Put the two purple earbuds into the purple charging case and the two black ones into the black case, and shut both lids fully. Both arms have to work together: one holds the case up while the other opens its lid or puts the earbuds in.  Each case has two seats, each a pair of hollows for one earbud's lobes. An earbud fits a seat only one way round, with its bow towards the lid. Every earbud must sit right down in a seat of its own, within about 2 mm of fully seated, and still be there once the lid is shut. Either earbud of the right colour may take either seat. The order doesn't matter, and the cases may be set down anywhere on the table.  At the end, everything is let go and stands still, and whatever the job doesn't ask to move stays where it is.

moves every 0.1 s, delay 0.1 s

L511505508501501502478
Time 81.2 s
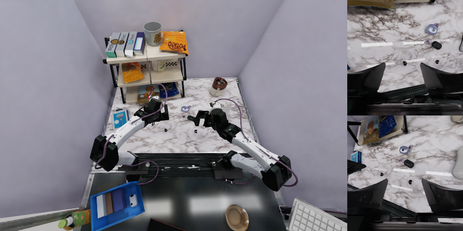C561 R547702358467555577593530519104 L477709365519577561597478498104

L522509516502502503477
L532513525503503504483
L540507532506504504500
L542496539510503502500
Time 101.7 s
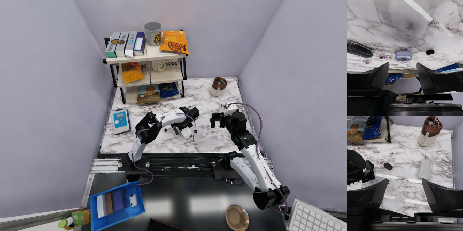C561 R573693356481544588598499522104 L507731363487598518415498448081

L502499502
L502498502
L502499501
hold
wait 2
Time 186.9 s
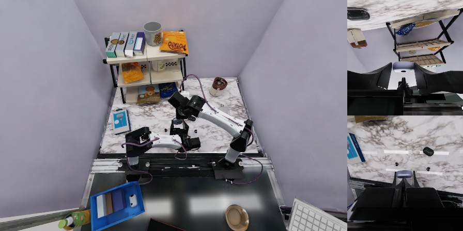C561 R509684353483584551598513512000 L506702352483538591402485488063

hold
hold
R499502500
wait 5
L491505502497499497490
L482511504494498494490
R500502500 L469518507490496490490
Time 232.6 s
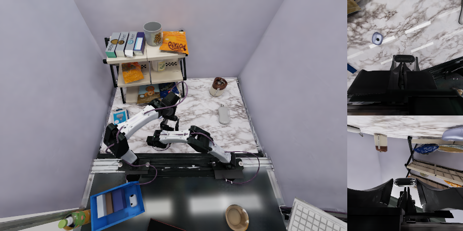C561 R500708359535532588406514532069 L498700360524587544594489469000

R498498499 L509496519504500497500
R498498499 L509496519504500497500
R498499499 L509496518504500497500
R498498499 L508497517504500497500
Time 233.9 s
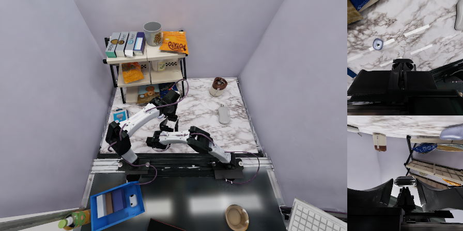C561 R499708358533531589406514530069 L500699365526584547594488468000

hold
hold
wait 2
L497490496499500500540
L494480492499500499540
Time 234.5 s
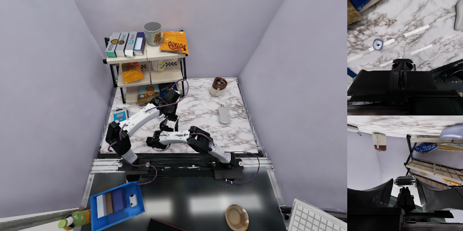C561 R498708359533530589406514530069 L500699365526584547594488468005

L492473491499502500540
R501502499 L489471489497504502510
R508504493498501501490 L485476490494509506506
R515506487498501501490 L482481491492514509500
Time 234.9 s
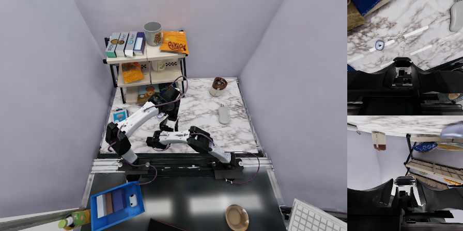C561 R498707359533529590406514530069 L500691365527583548594488467046

R526506480498502502490 L479498491488519514500
R531500474498503505490 L479517489485522517500
R532490471499503509490 L481533484483525519500
R533484471500504511490 L483540481483526519500
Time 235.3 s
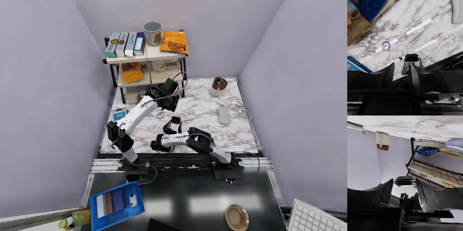C561 R506711353534528590406519530069 L495687367524589539588497453046

R535483474500505510490 L488543479484526518500
R535485477500506508490 L491544479485526517500
R535486479499505507490 L493548479485525517500
R536485480499505506490 L493553477485525517500
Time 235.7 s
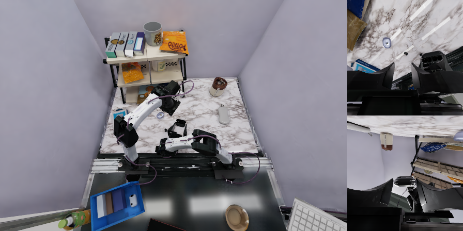C561 R514708347533527590406513531069 L493697366517595526576505435046

R537484481499504507490 L493557474484525518500
R537484483498503507490 L492559473483526518500
R538487485498502507490 L491556476484525517500
R536490486497501507490 L490551478486524516500
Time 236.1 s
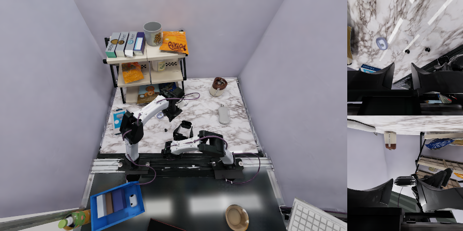C561 R523703343532527591405510530069 L493712362506599512558506419046

R527494489497501507490 L490539481489518513500
R522498491497501508490 L491533482490517512500
R519500492497501507490 L491528484491515511500
R519501492497501506490 L489528484491513511500
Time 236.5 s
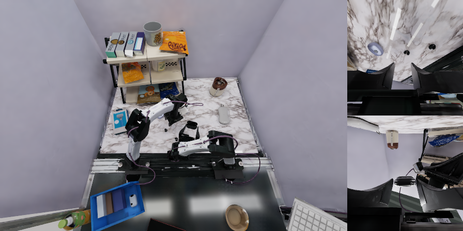C561 R530701341529528591404506529069 L493721360499600505544505410046

R517500493497501505490 L488527484490512511500
R512501494497502505490 L488522484491509509500
R511502495497502504490 L488518484492508509500
R511502495497502504490 L488516484492507509500
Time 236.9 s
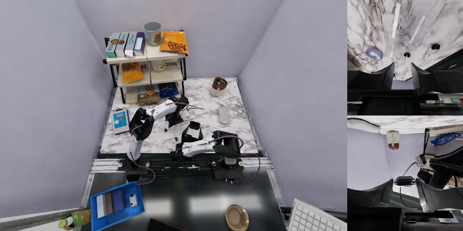C561 R533700340528529592404503528069 L493726359494600502536504407046

R513502494497501504490 L488517483492507509500
R513500494497501504490 L488519482492507509500
R512500494497501504490 L487518482492507509500
R510501495497502504490 L487516483492506509500
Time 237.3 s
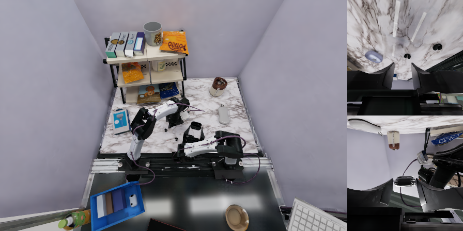C561 R535700339526529592404502527069 L493729359491600501530504405046

R508502496497502503490 L487513483493504508500
R507503496497502503490 L487511484493503507500
R506503496497502502490 L488508484493502506500
R506503496497502502490 L488507484493502506500
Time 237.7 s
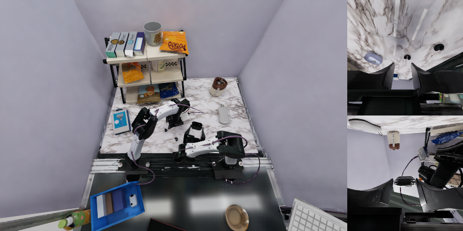C561 R536700339526529592404502527069 L493731359490599500528503404046

R506502496497502502490 L488507484493501506500
R505502497497502502490 L489507485494501506500
R505501498497502502490 L491505487495501505500
R503501499 L494502491496501503500
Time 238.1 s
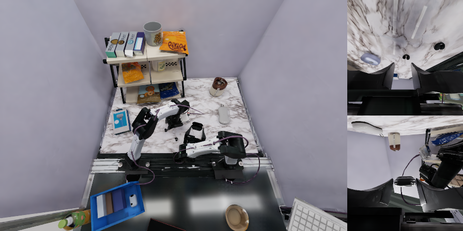C561 R537700338526532591404500528069 L491733356486599497527501404046

R502501499 L497499496
L499498499
hold
hold
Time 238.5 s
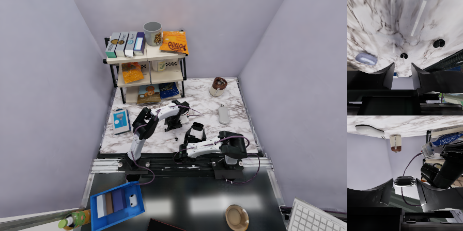C561 R537700338527533590404499529069 L490733355484599495526499403046

L500499502
L501499502
L501499502
L501499502
L501499502
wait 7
L499506500
L497512500
L498512499
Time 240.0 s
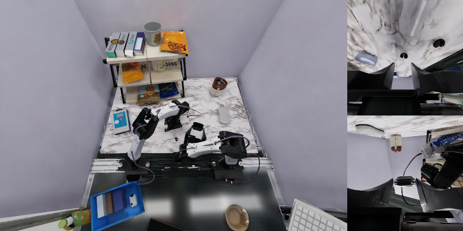C561 R537700338527533590404500529069 L490733355485599495526500403046

L496516497
L495516497
L495517497
L495514498
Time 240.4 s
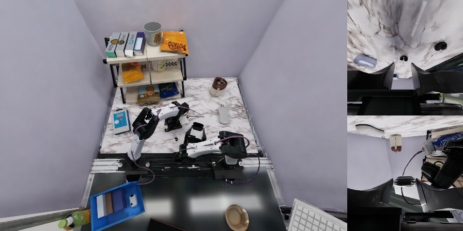C561 R537700338527533590404500529069 L489736354485599495525500403046

L497513499
L497514499
L496515498
L495517497
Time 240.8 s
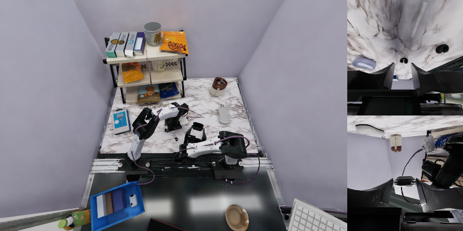C561 R537700338527533590404500529069 L489738355486599496525500403046

L494516497
L495513497
L495510498
L496508498
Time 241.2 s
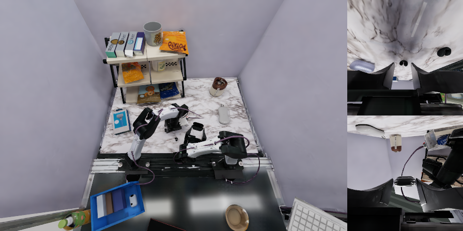C561 R537700338527533590404500529069 L489740354486599496525500403046

L495508498
L495508497
L495507497
L496504499
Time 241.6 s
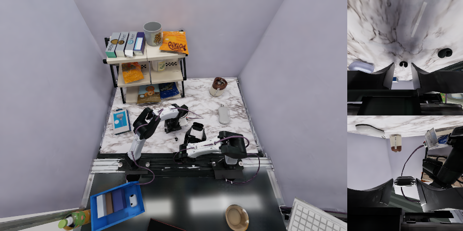C561 R537700338527533590404500529069 L488741354485599496525500403046

hold
hold
L500499501501500500495
L500500501501500500495
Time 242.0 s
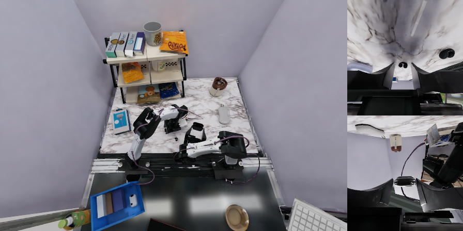C561 R537700338527533590404500529069 L488742354484599495525499403045

L500500501501500500492
L500500500501500500492
L501500500501500500492
L501500500501500500492
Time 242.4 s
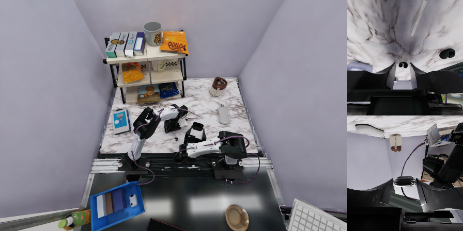C561 R537700338527533590404500529069 L488742354484599495525499403035

L501499500500500499492
L501499500500500499492
L501499499500500500492
L501499500500500500492
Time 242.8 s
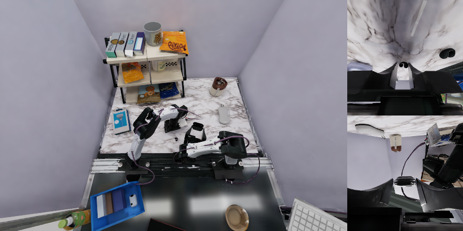C561 R537700338527533590404500529069 L488742353484599495525499403027

L501499500501500500492
L501499500501500500495
L501500500500500499506
hold
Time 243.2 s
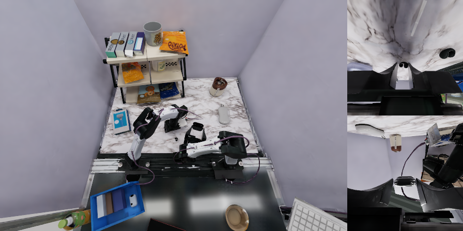C561 R537700338527533590404500529069 L488742353484599495525499403026

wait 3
R496500501 L500491500
R491500503501501500490 L500483500
R485500504501502499490 L500473503504496497500
R479498506501503500490 L501463507508492493500
R477496507501504501490 L500453511512487489500
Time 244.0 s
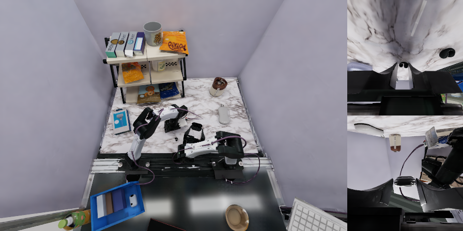C561 R533701338528532591404503529069 L488740354486599497526500404026

R477495508501504502490 L499448513514483487500
R478495511501505501490 L498449513515481486500
R478496512501505501490 L498453513515480486500
R478497514501505500490 L499455512515480486500
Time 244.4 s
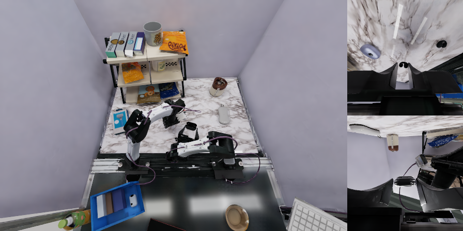C561 R525701340530531590405503531069 L487726358498600509541509409026

R477497515501505500490 L500455513516479485500
R477498516501504500490 L501453515517479484500
R477498518501504501490 L501452516518478484500
R477499519 L501451517518478484500
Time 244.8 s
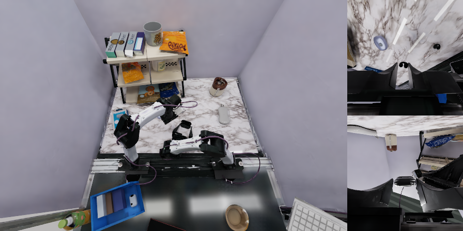C561 R517702344533531589406502534069 L487714360509597524558514420026

R476499520 L501451517518478484500
R475501521 L501452517518478484500
R474501521499502499490 L500451518518478484500
R473502522 L501450518519477483500
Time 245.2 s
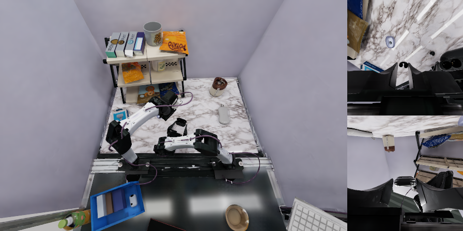C561 R510704349534531589407501536069 L487702363516590540573517434026

R473502524 L501449518519477483500
R473501526 L503451517520477482500
R473499529 L505453515520477482500
R480497523 L506463513516483485500
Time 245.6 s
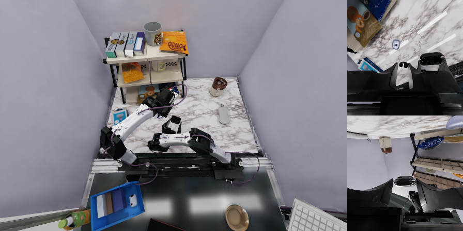C561 R501706355535531588407501537069 L486691366517581556587514452026

R482497522500500500490 L506474511514485487500
R484498521 L507483509512488489500
R481498522 L507486508511488490500
R486498518 L507484508510491491500
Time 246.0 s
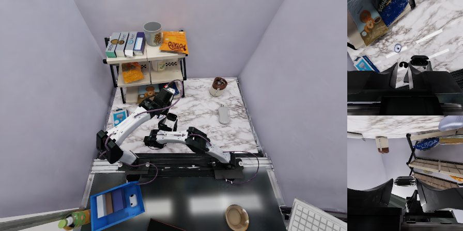C561 R495706360535531588407502536069 L486689367516575564592511464026

R491498516 L507486510509493492500
R493497513500500502490 L506490510508495494500
R492497512500500503490 L505495508507497495500
R492497513501500504490 L505496508506498496500
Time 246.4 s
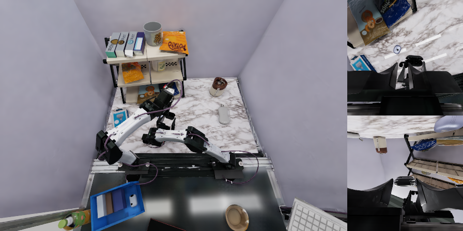C561 R493706362535532588407504536069 L486690368515573567594510468026

R493498513501500504490 L506495508506498496500
R494499513501501504490 L506493509507498495500
R494498512501501504490 L506494509507498495500
R494498511501501504490 L506493508506498496500
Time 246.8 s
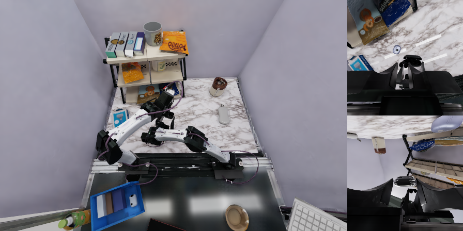C561 R492707363535532588407504535069 L487692368515573567594510468026

R496497510501501503490 L505489508506498496500
R497496509501501503490 L506485508506498495500
R498496508501501504490 L505485508506498496500
R499496508501501503490 L505486507506498496500
